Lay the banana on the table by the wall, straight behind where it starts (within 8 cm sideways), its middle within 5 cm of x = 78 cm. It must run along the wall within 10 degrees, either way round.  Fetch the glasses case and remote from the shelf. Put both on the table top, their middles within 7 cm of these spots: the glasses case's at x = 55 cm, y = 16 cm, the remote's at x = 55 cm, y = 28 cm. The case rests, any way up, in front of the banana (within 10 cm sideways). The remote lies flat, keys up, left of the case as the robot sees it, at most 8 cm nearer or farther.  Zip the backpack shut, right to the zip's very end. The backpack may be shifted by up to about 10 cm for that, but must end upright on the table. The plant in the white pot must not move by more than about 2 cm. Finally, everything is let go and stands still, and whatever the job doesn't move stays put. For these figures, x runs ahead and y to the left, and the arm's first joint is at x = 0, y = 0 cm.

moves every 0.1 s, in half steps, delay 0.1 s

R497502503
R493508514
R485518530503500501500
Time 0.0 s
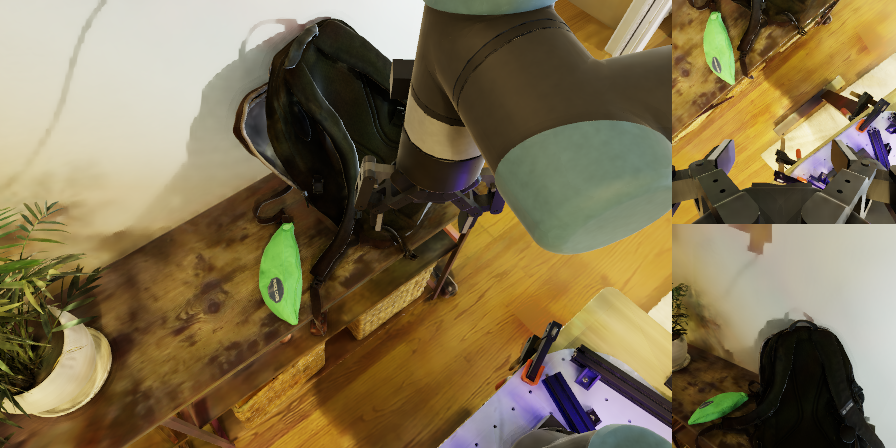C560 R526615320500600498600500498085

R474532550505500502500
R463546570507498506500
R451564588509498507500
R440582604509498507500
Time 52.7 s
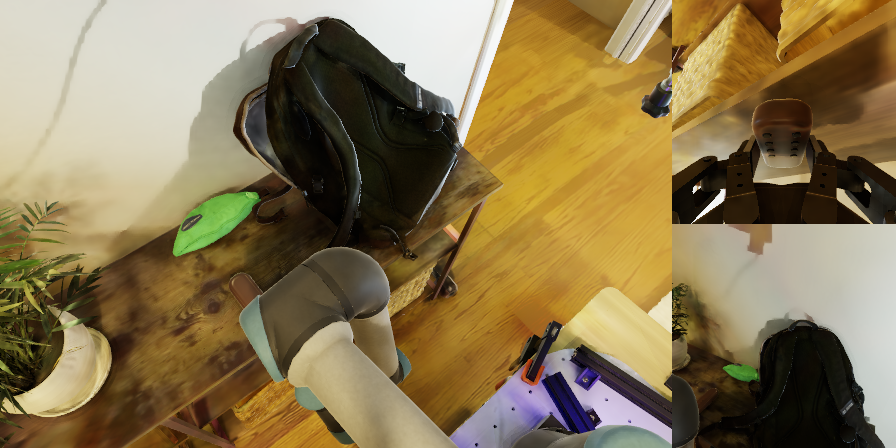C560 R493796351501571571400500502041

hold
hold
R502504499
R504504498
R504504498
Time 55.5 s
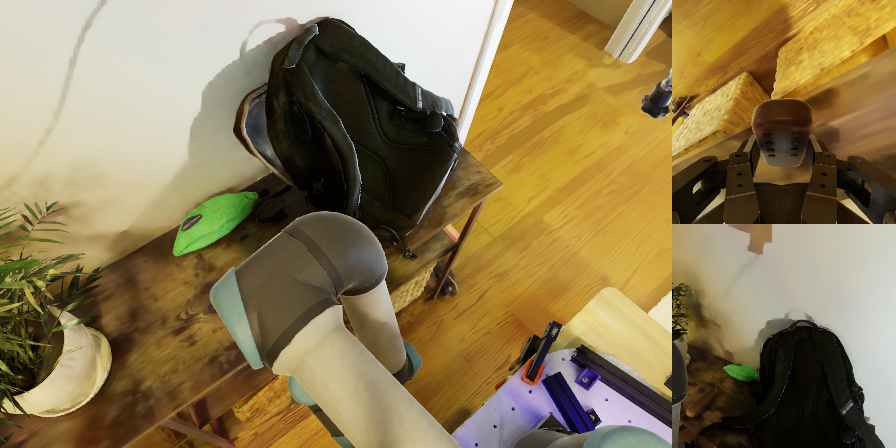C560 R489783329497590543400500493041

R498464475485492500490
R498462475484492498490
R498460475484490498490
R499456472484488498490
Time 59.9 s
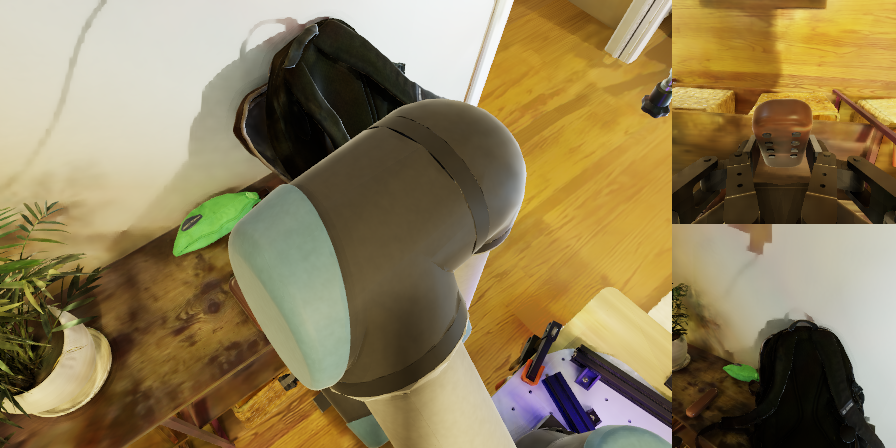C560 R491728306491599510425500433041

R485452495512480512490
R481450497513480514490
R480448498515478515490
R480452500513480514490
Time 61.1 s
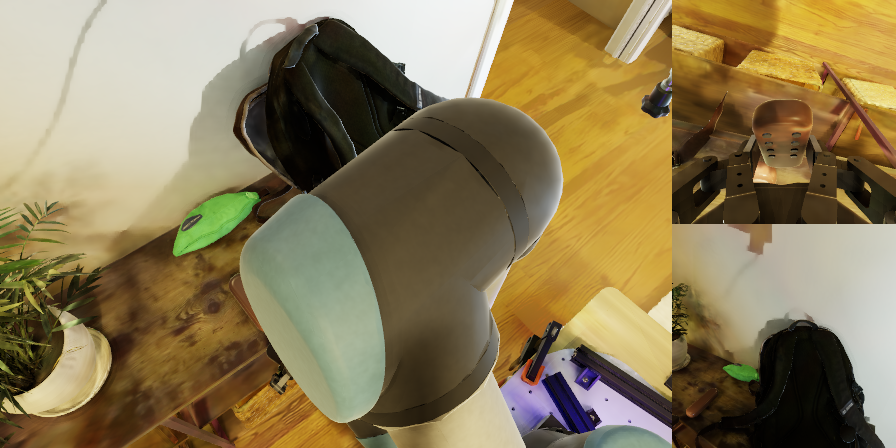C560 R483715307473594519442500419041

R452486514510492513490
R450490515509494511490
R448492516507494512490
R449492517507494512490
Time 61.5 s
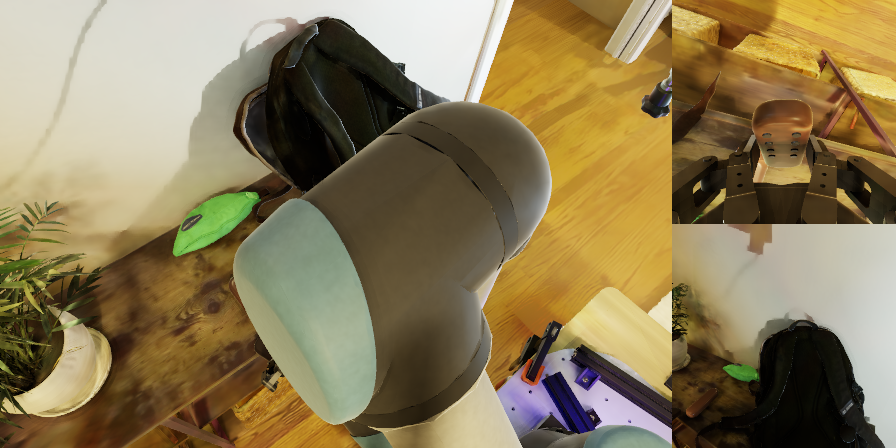C560 R478714309468592521445500417041

R449492517507494512490
R451492517507494512490
R450494515507496512490
R449496513508498514490
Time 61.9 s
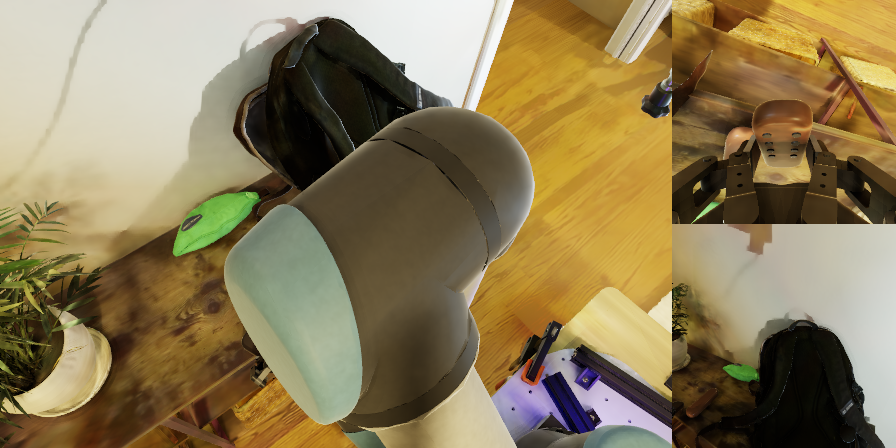C560 R472713311464590523446500416041

R448498511510500513490
R446500512510502513490
R446500512510502513490
R446500512508502514490
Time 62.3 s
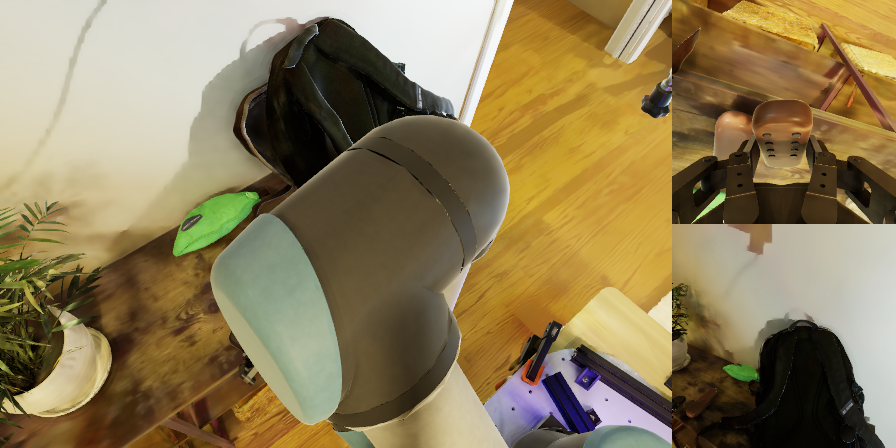C560 R466713312459588526447500415041

R446500512508502514490
R450500510507502512490
R450502510507502512490
R449504509510504513490
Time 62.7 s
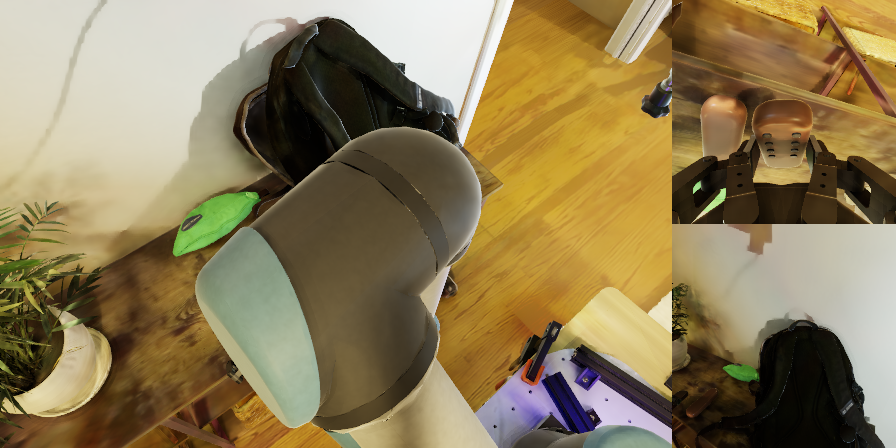C560 R460714314455585528446500416041

R449506509510504513490
R449506507510506513490
R449506507510506513490
R449506507511506515490
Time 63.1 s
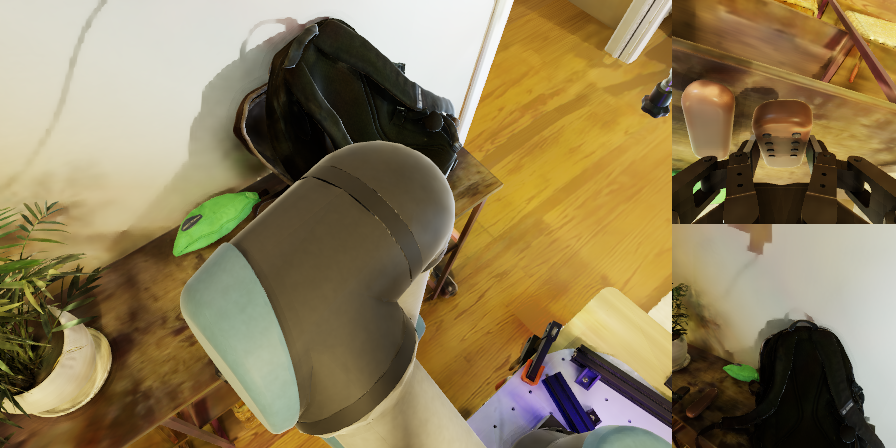C560 R455715315452582532445500417041

R449508507511506515490
R452506505509506516490
R457514505508506514490
R460520504507506512490
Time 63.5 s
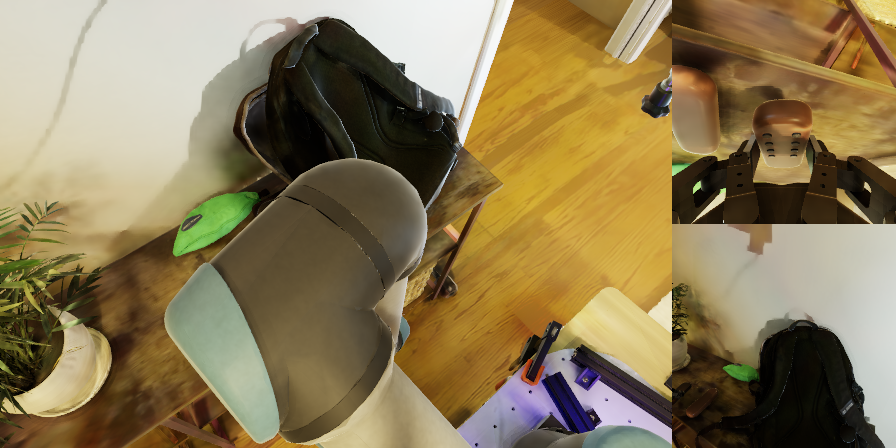C560 R449716316448578536443500418041

R465528504507506512490
R467532505509506511490
R467534505509506511490
R469534504508506509490
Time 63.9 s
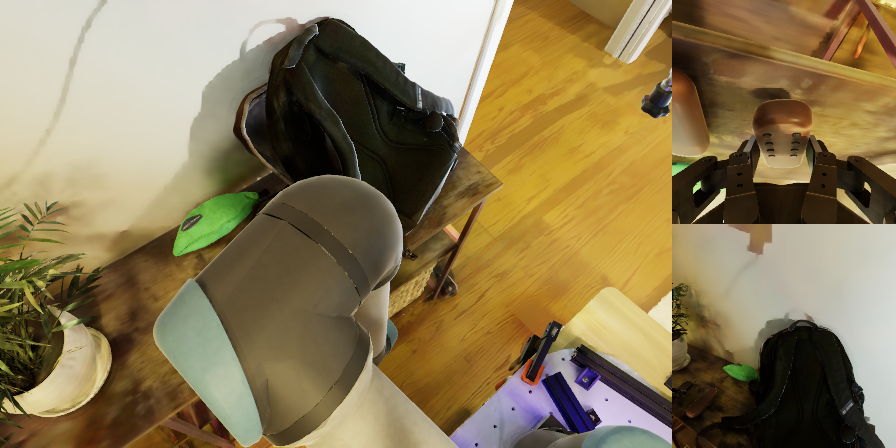C560 R445720316446574540441500420041

R473530503506504508490
R477526501505504507490
R481520502
R486514502
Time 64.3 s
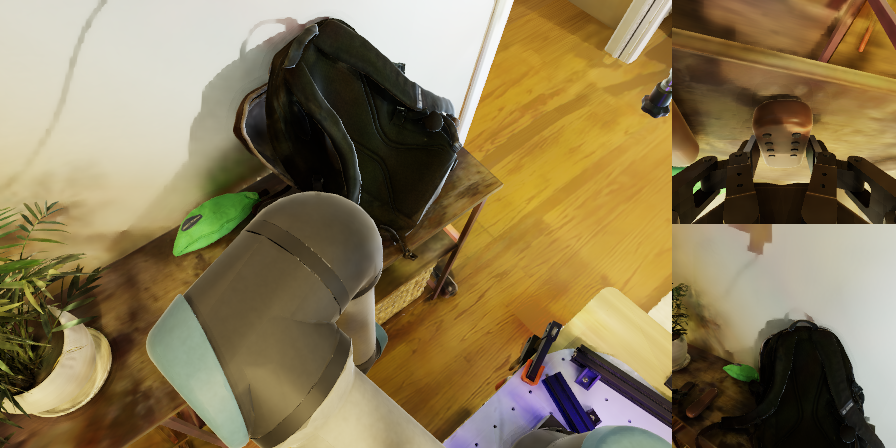C560 R441724317445572543439500421041

R489508500501500502540
R492502501501500502540
R496500500501500502540
R497500499500500500540
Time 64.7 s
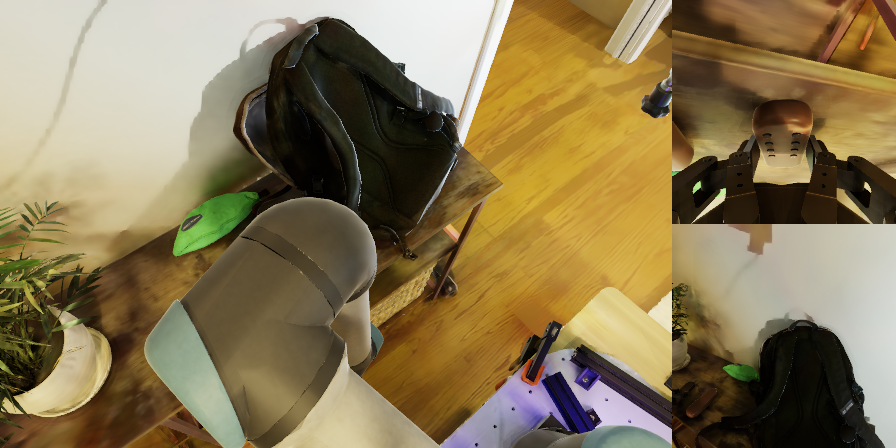C560 R440725317444571543439500421042

R499500498500500500540
R499500498500500500527
R499500498500500500512
hold
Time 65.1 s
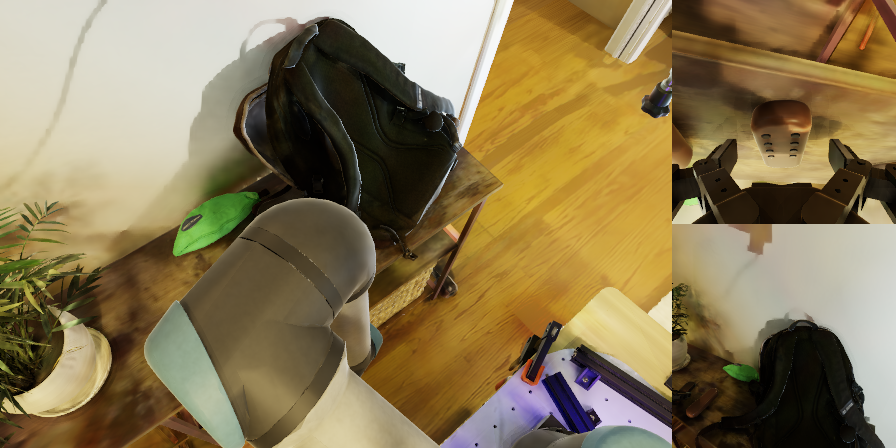C560 R440726317444571543439500421082

hold
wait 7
R505488496
R510478493
R515468489
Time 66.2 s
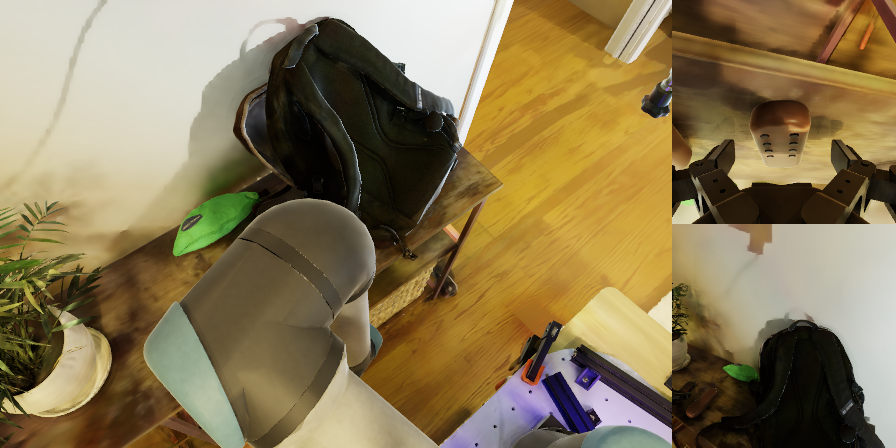C560 R440725317444571543439500421085

R516460487
R518456486
R520454485
R520452485
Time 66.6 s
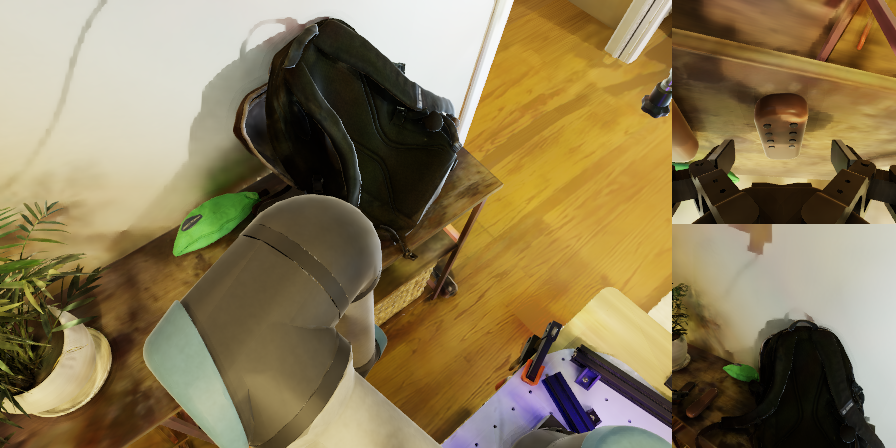C560 R442722315445571543439500421085

R520452485
R516460487
R511470491
R506480493
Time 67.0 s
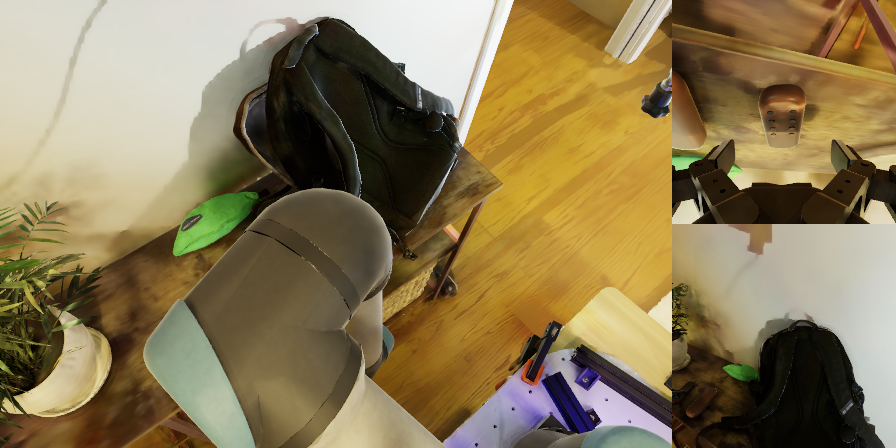C560 R444717314445571543439500421085

R503486497
R501490497
R499492498
R500496500
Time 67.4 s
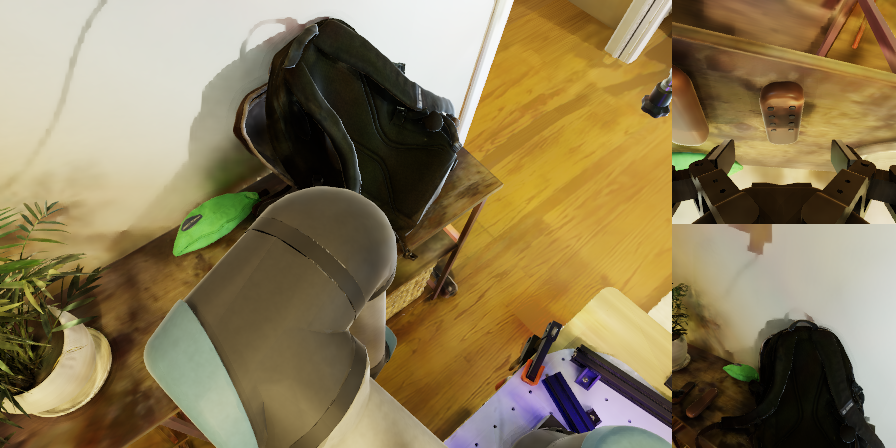C560 R445715313445571543439500421085

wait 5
R499502503
R496500510501498497500
R494500522504496494500
R490498537507492491500
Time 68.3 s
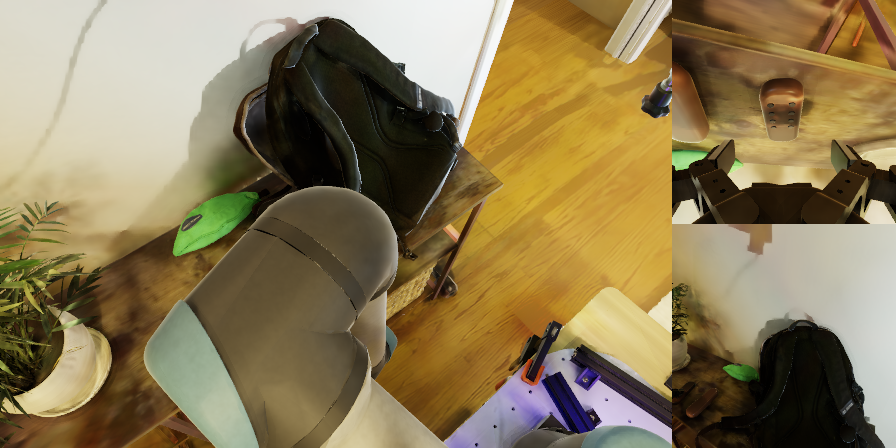C560 R445715313444571543439500421085

R485494552511488485500
R481490569513484479500
R478484586516480476500
R477478603518476471500
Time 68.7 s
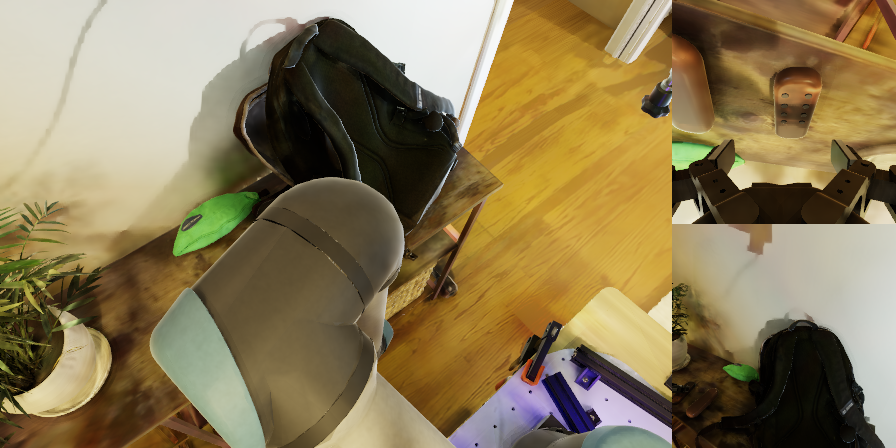C560 R443714319446572544443507418085

R476470617519472468500
R479464630522468465500
R482454642522464460500
R487446653521462458500
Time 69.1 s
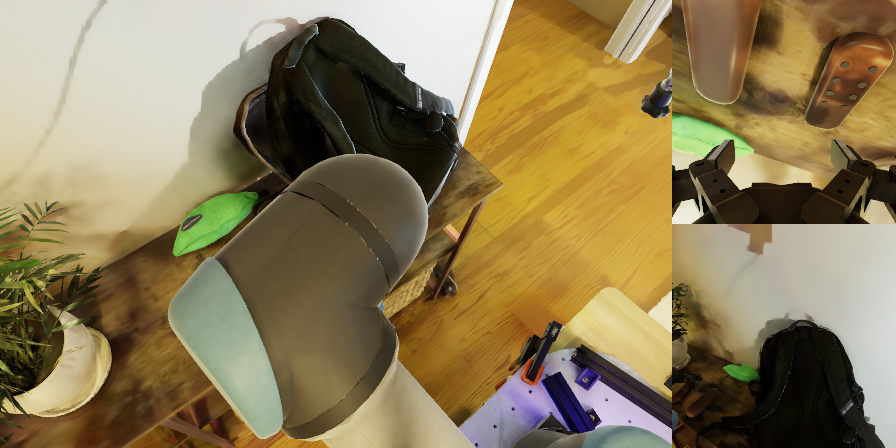C560 R440711332451575544454520414085

R495436663522458456500
R502424669522456454500
R511414674522454454500
R521402678519452453500
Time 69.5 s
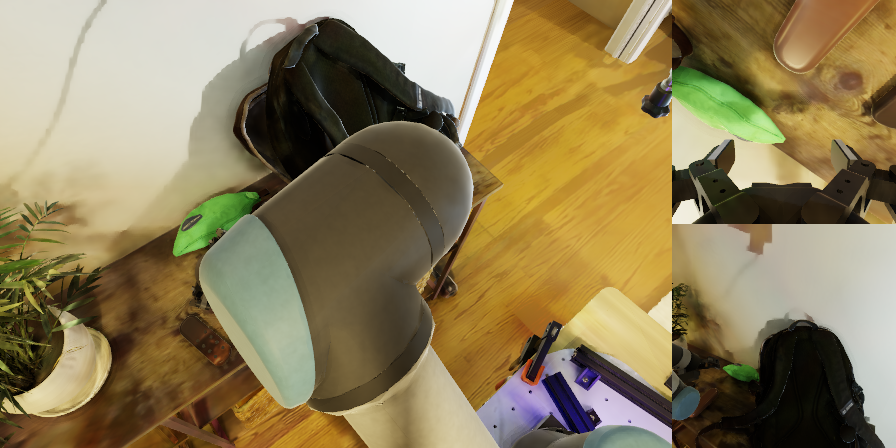C560 R439705351457579544473535410085

R532390678519448453500
R545380677516446452500
R556370672515446453500
R568362665513444453500
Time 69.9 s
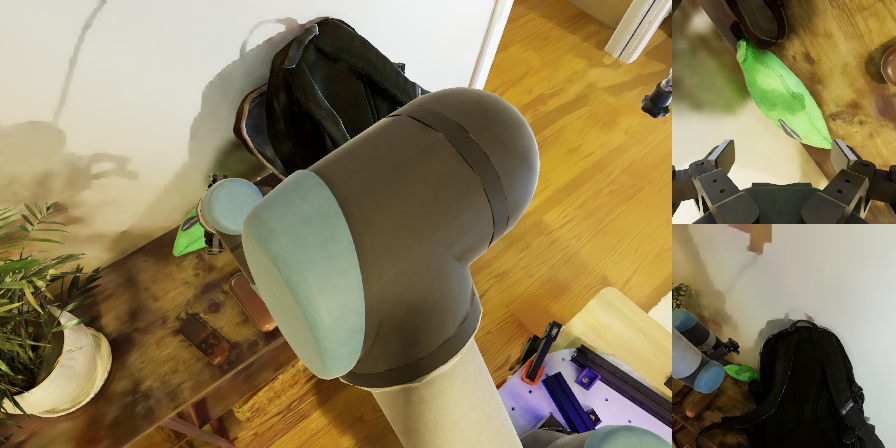C560 R442693372464583542500545411085

R577354656512444456500
R589346647510444457500
R597342635509444459500
R603340624507444460500
